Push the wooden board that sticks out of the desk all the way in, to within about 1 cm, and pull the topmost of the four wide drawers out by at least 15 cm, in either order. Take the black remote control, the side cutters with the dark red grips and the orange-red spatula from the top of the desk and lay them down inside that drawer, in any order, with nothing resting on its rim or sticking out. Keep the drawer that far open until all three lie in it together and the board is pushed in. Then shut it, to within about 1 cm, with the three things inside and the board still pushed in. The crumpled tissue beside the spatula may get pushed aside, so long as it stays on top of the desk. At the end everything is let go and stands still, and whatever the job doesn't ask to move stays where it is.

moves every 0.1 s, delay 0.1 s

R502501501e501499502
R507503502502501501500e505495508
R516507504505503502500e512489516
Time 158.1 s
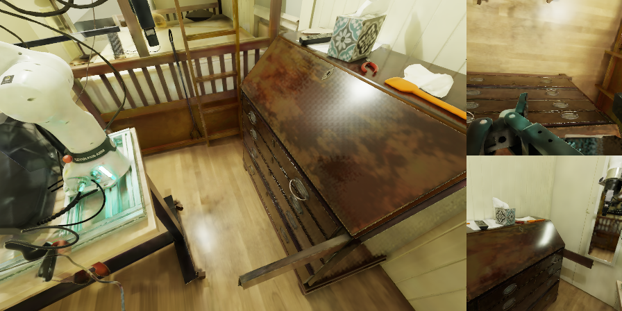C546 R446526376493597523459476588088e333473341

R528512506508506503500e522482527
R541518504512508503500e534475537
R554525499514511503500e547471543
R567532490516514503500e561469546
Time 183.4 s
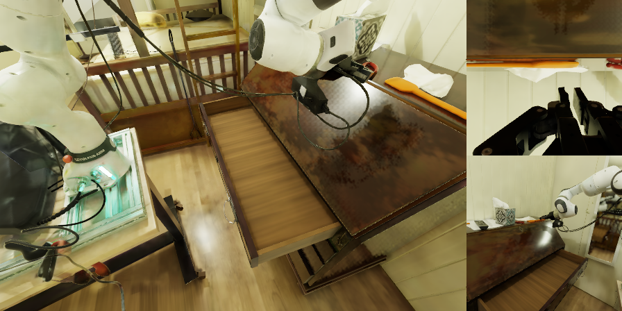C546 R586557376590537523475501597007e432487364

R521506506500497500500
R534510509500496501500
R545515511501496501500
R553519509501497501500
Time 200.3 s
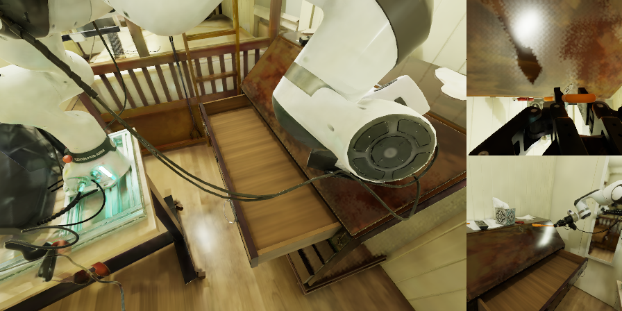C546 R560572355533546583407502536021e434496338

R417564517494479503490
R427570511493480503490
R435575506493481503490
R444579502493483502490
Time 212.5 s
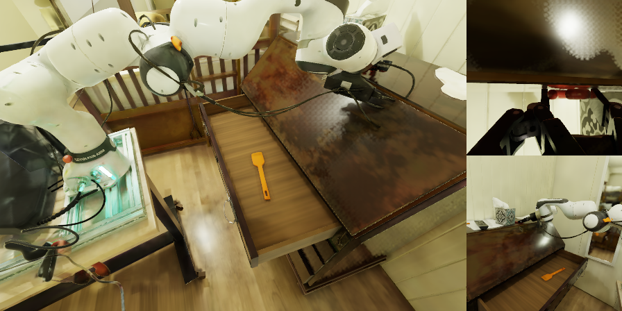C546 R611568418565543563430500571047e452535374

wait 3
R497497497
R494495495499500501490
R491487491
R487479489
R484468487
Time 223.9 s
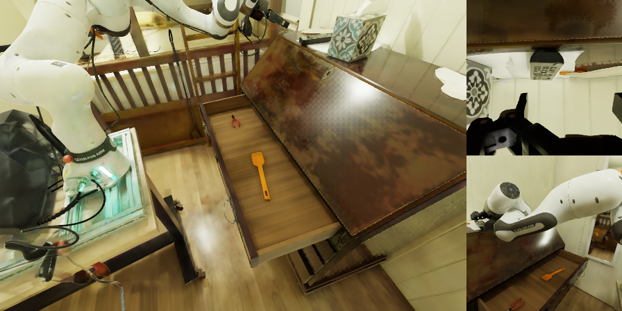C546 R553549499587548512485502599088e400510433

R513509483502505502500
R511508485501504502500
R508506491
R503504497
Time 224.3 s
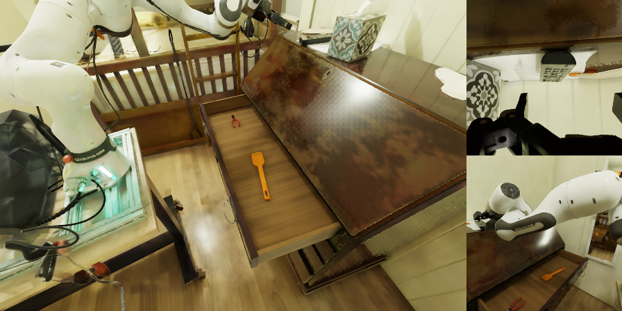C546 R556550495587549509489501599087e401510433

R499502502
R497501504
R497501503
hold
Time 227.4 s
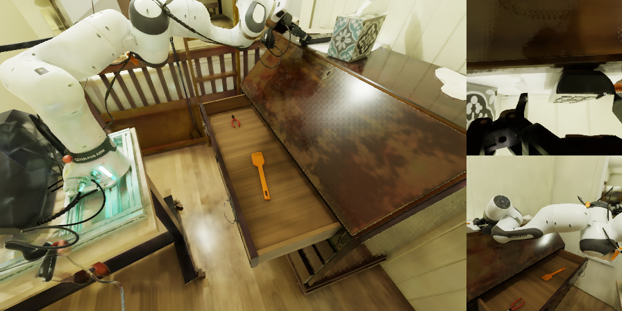C546 R579563494586550507491502600087e428533421

R497515510
R497515509
R498513508
R500509505
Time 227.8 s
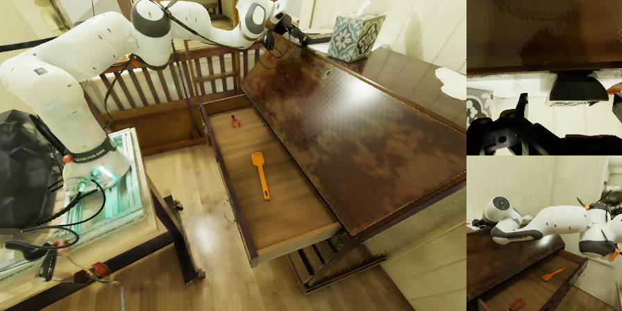C546 R578565496586550508490501599087e429535421

R501503502
R501499499
R501496499
R500496499
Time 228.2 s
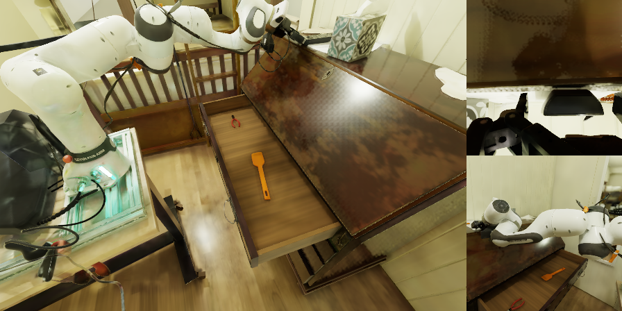C546 R578568497586550509489500599087e430538420

R500498500
hold
hold
hold
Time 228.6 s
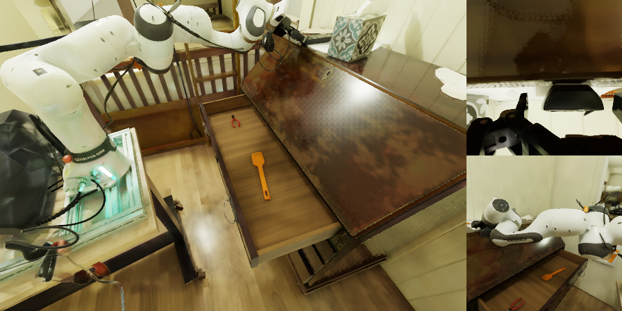C546 R578567497586550509489501599087e430538420

hold
R499500499500500500460
R499500499500500500460
R499500499500500500460
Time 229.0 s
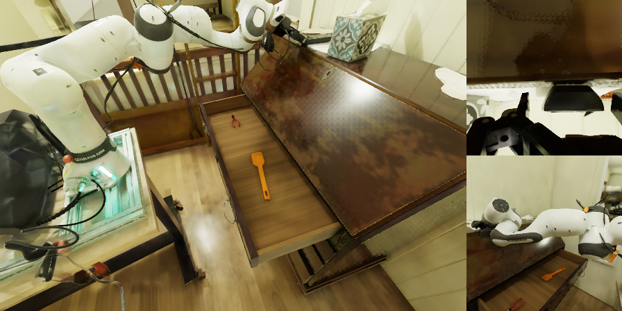C546 R578567497586550509489501599080e430538420

R499500499500500500460
R499500499500500500460
R499500500500500500460
R499492500500500500460
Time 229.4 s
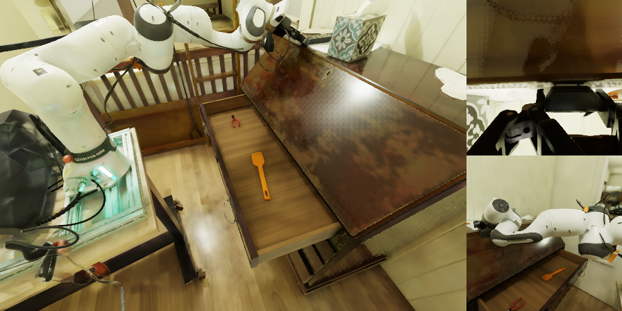C546 R578567497586550509489501599056e430537420

R498484500500500500460
R492476499
R487468499
R481465498
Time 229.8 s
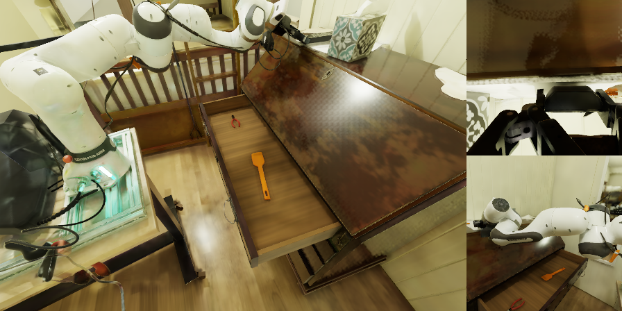C546 R578564497587549509490500599056e428535421

R476467497
R479476495
R483485494
R489492494
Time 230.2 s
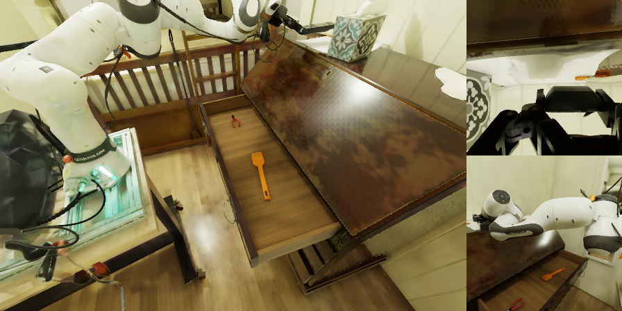C546 R573556498587549509490500600056e421527426

R494496495
R497496497
R499495498
R499494500
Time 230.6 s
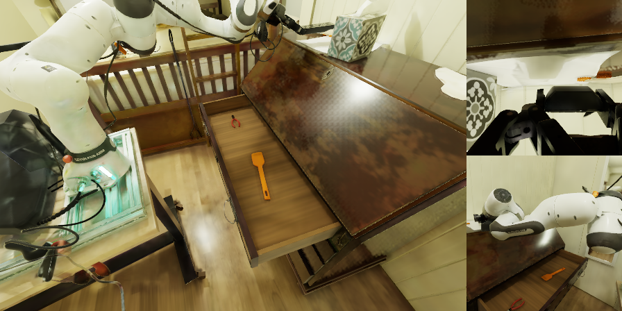C546 R571556496586550508491500600056e418524428

R498494501
R498496502
R498499503
R498502502
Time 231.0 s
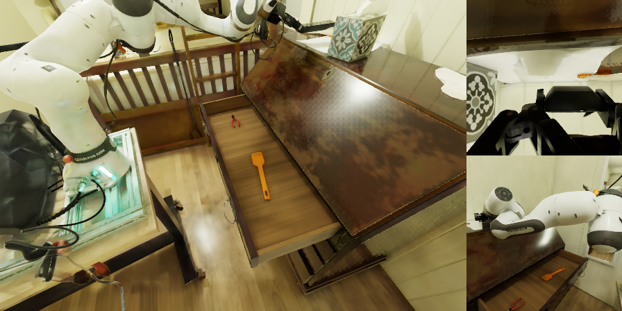C546 R571554496587549508490501599056e418522428

R499503501
R500502500
hold
hold
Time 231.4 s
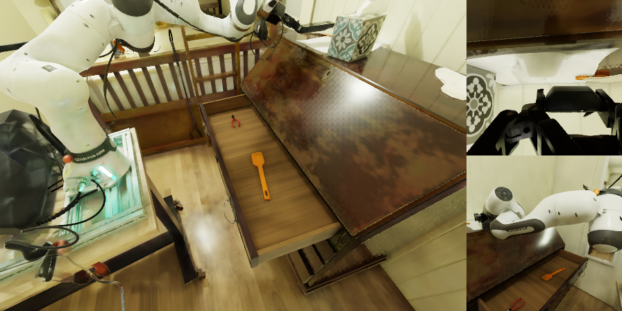C546 R570554496586550509489501599056e417522428

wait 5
R495500496499495502490
R489499492497490503490
R478498483494483506490
R469496475491478509490
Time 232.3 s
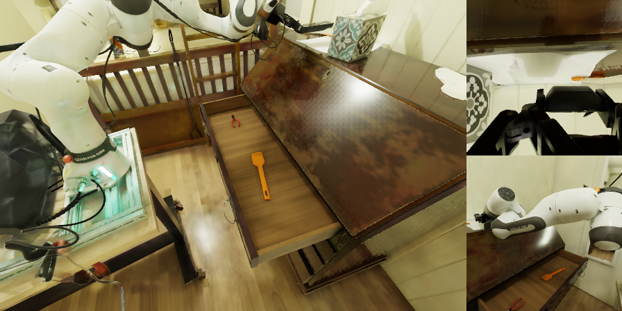C546 R569554496585551513483503598056e417518427

R458495468489473512490
R450493465488469514490
R444493463487466514490
R441493461487464513490
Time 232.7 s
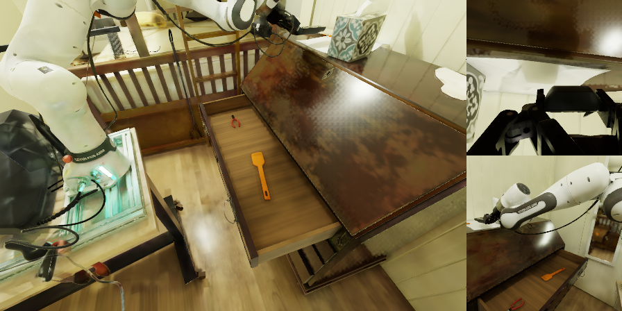C546 R562554489574561529457510590056e416499417

R440499456487464512490
R440508451487464512490
R440519445488464512490
R441529441489465512490
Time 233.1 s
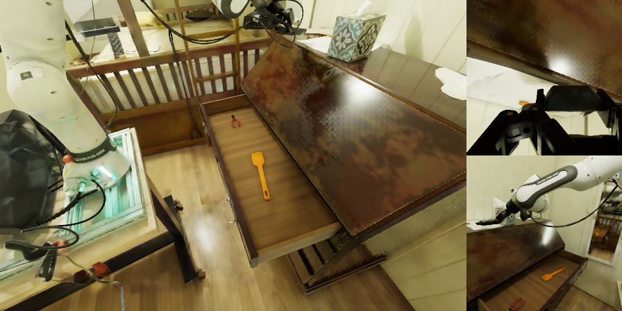C546 R546551480553572546426513566056e415481396

R443541436492466511490
R445550433496468510490
R450561434500472508490
R455567436504476507490
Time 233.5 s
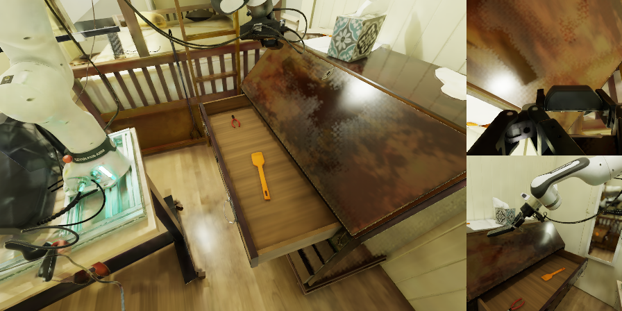C546 R530561466527579555406510533056e412473382

R461572440508482506490
R466574444510486505490
R471575447512488505490
R474576449513489505490
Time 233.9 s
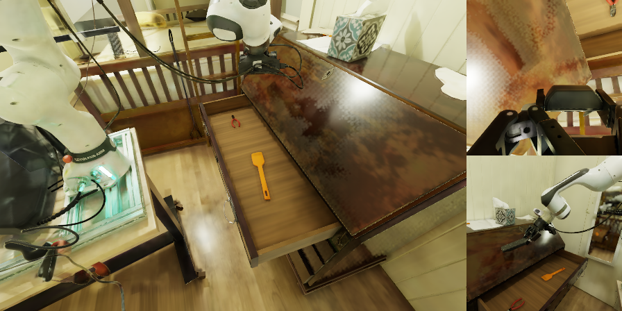C546 R517581450511576565401506511056e414473375

R477577451514490505490
R479578452515490505490
R480578453516490505490
R481578454516491505490
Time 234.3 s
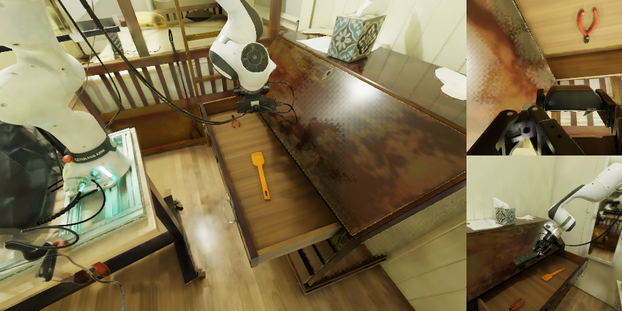C546 R507602436500568574400504496056e422478368

R484579458515492505490
R488580463514494505490
R495580471511496505490
R499581478508497505490e544571472
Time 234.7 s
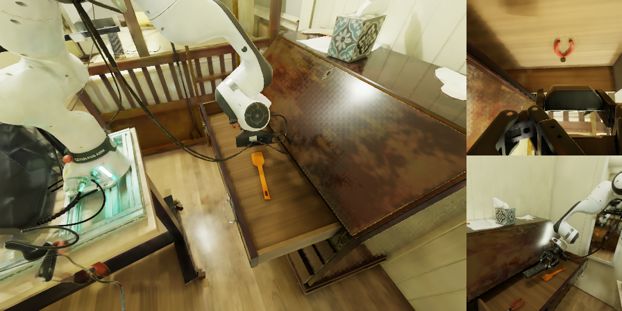C546 R499623425491558581401504486056e434490360

R502575484505498505490e537568476
R505568489504499504490
R507556491503501504490
R508548491501502504490
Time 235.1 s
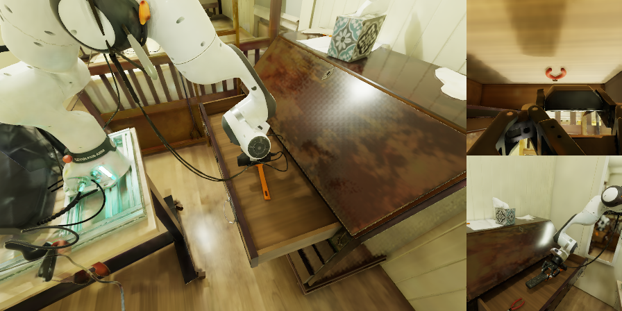C546 R498641423487553584402504482056e444505355

R506541491500502504490
R505538490499502504490
R503534489499502504490e509532485
R502532489499502504490e507530483
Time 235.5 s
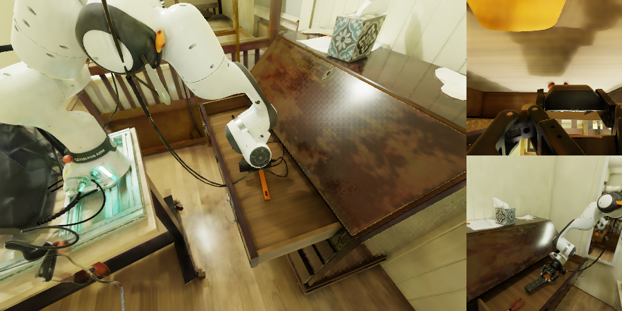C546 R499649423487553584402504483056e447513353

R501526489500502504490
R501521488500503505490
R501518487500503505490
R500517488499502505490
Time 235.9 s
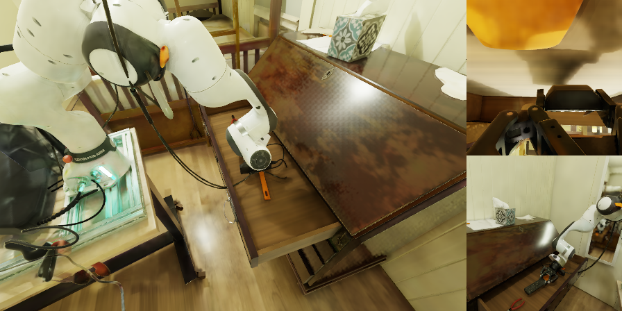C546 R500652423487553584402505482056e448516351

R499516489499502505490
R499516489499502505490
R499515490499502505490
R499512492499502504490
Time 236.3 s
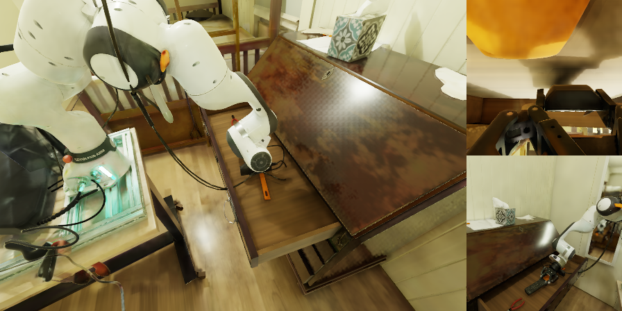C546 R500654422487553584402504483056e448518350

R500507495500501503490
R500502498
R500498500
R500498500
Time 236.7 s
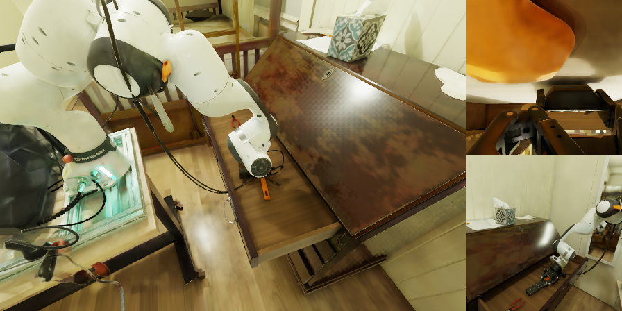C546 R500657420487552584401501485056e449521349

R499498501
R498498501
R497498501
R497498501
R498498501
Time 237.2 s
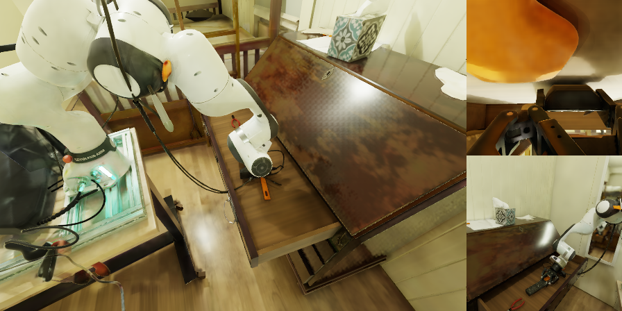C546 R500657420487552584401500484056e449521349

R499498500
R500498500
R500498499
R500498499
R500495499499500500519
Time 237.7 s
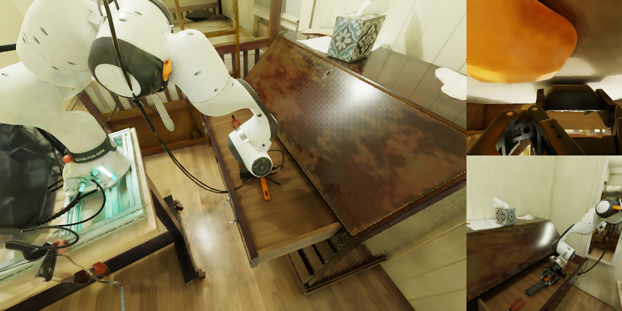C546 R499657421486552584401500484056e449520349

R500492500499500500519
R500484500500500500519
R498478500499500500513e493482493
R496464498499501501500e487469491
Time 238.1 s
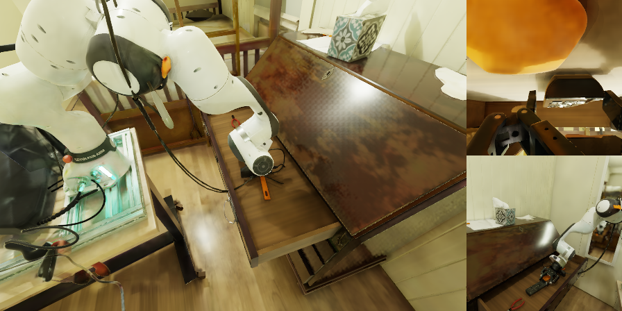C546 R501655421486552584401501483073e448519349

R493451498
R484437487499508504500
R474428477498513506500
R460436463497522510500
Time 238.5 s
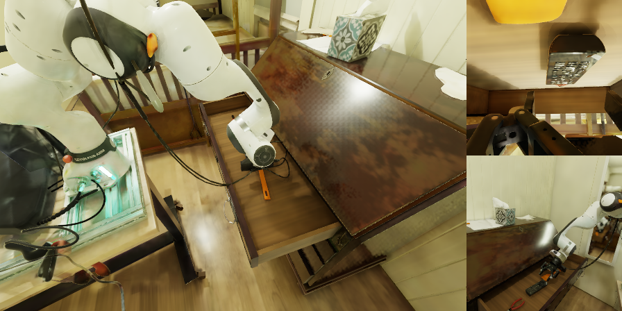C546 R501642420488552585401499486075e444509348

R448447452496528513500
R439461446494532516500
R435472443493534517500
R434476444493534518500e435439500
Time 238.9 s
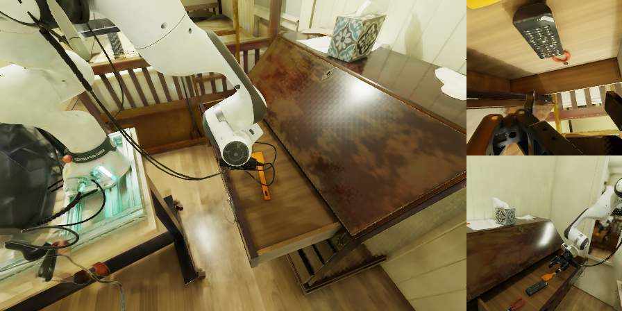C546 R492626408504552586402487512075e431490344

R436478445492534518500e433443509
R438480446492534518500
R441482446492534518500
R447495449493534518500
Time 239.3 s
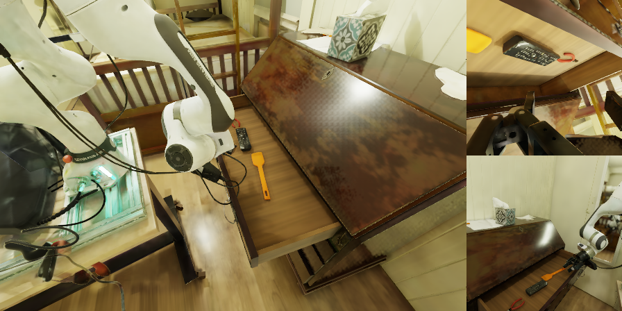C546 R476621392522556580415471544075e416476344

R453507451495534518500
R466533458498533518500
R477556463501532518500
R489573471503528517500
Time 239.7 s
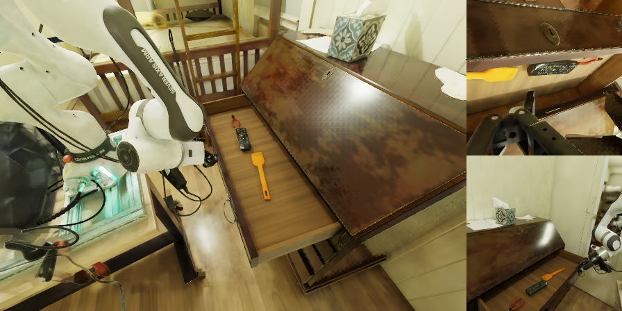C546 R466622379538563568441460570075e407470346

R496585478505524515500
R500584485505519512500
R502579488504516510500
R500562492503511508500
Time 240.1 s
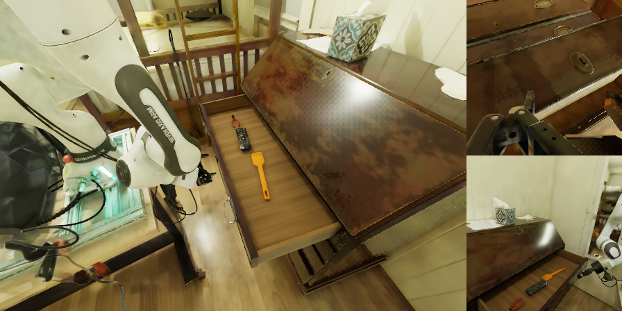C546 R465639372546565561465450579075e418481335

R499546494501507506500
R498530496499503504500
R497519497498501503500
R495512498497500503500
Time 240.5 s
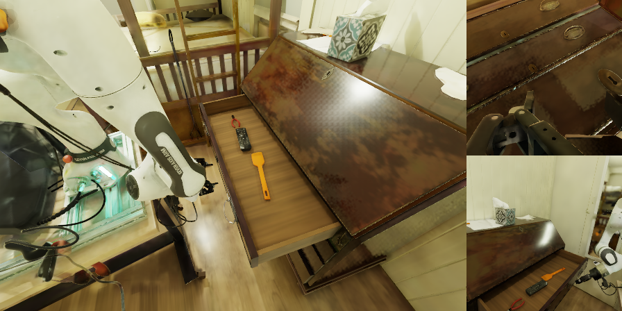C546 R467650371547564560473445579075e425492327

R493510498497500503500
R492509499497500503500
R492509500498500503500
R493508501
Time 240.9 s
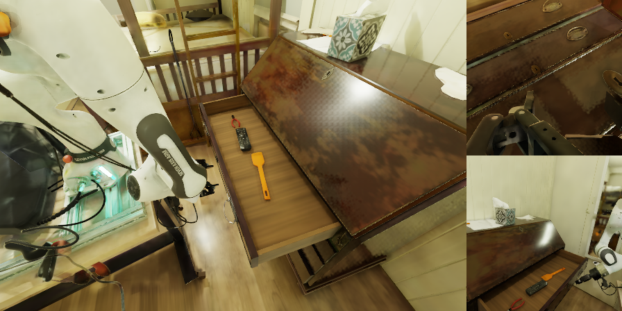C546 R467651370547566559474446580075e426493327

R496505502
R498503501
hold
hold
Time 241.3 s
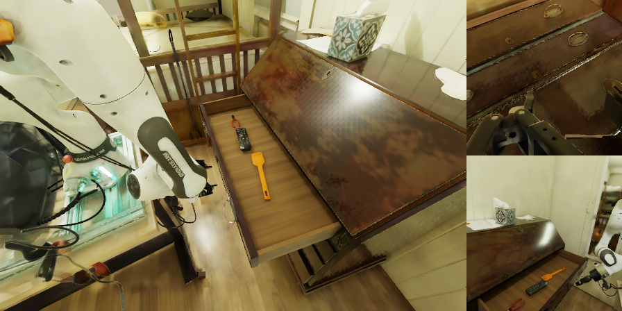C546 R465653371546567559475446580075e426494326

hold
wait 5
R507500502
R515500504
R521500506
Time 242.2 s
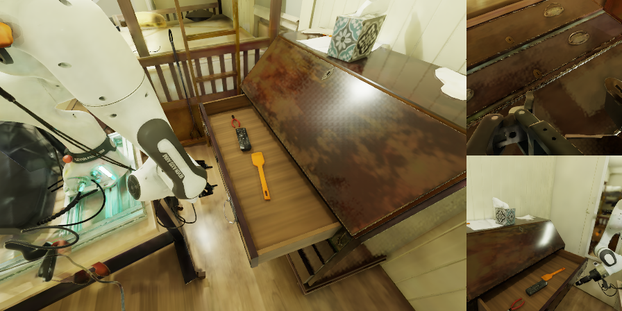C546 R466653371546566559475446581075e426494325

R525501508
R525502510
R525503511
R529503512501501502500
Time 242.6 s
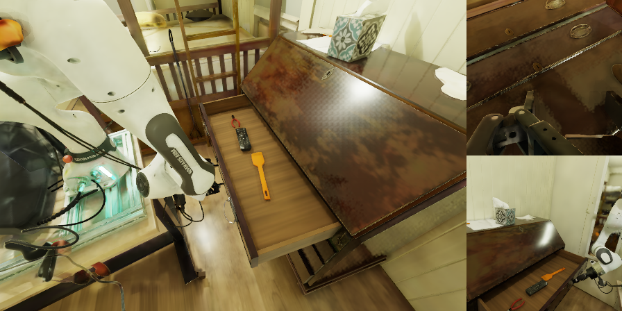C546 R473652372547566558474447581075e427495326

R536503514502502501500
R549502517503502499500
R559502520504503498500
R566502522505503498500
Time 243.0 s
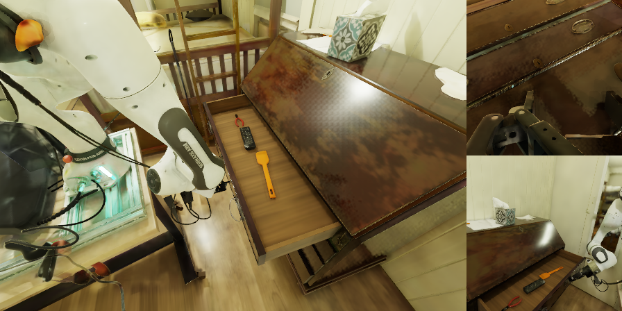C546 R480652374547566558474447581075e430497328

R569502523506504498500
R569502523506504498500
R568502523506504497500
R567503522505504498500
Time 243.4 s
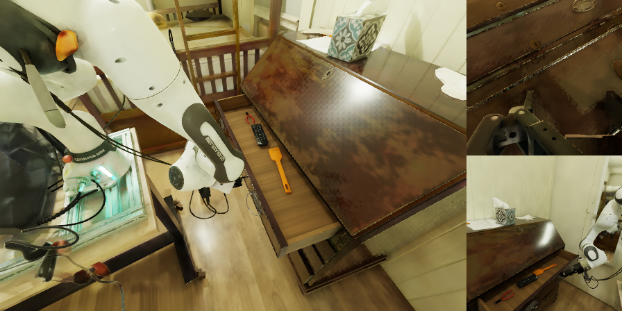C546 R497652380550563559475445580075e434501330

R567503522505504498500
R567503522505503498500
R568503522505504498500
R566503521506503498500
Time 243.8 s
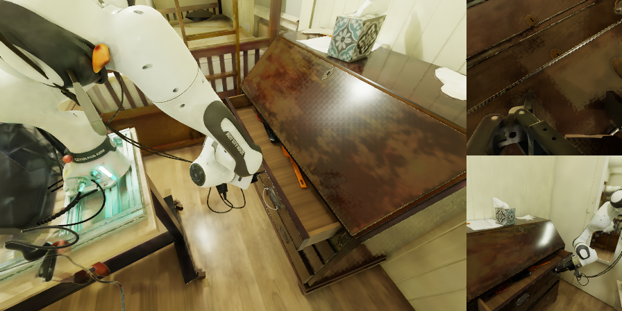C546 R513652385554559560475443578075e439507333

R564503520506503498500
R554503517505502499500
R545503514503502499500
R536503511
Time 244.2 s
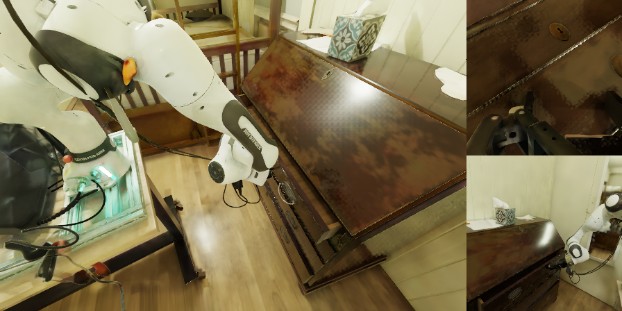C546 R528652390557555561476441577075e443514336

R530503510
R527503509
R527503508
R524503508
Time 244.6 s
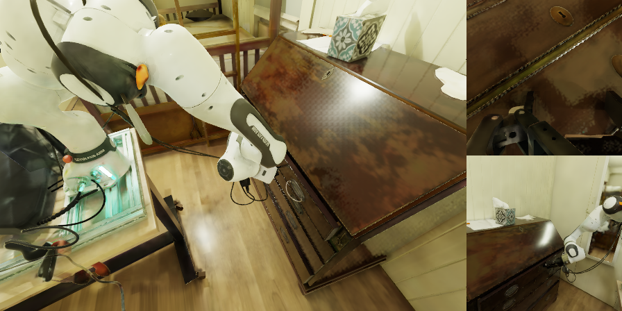C546 R535652392558554560476440577075e445517338

R523503507
R517503506
R513503505
R509503504
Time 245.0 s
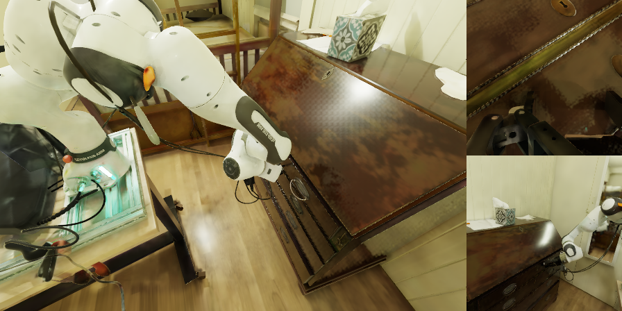C546 R540652393558554560476440577075e446519340

R507503503
R507502503
R506502503
R506502503
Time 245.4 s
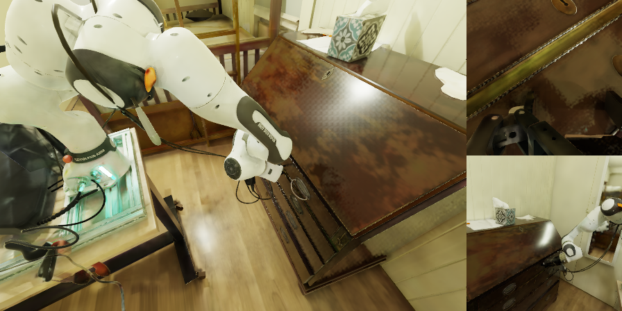C546 R540652393558554561476440576075e446520340

R505502503
R503502502
R502501502
R503500502
